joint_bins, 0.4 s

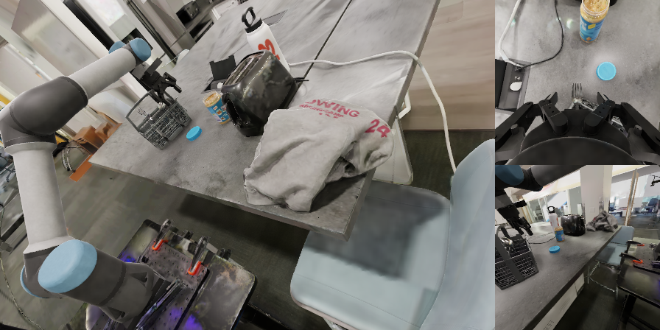R joints -157 -42 52 -96 -105 103, 696 369 141, 5 -26 -97, -99 -17 0, 85. Camera 136 -719 504, 40 70 -60, 47 -71 -52

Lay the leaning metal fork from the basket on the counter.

128 128 128 128 128 128 243
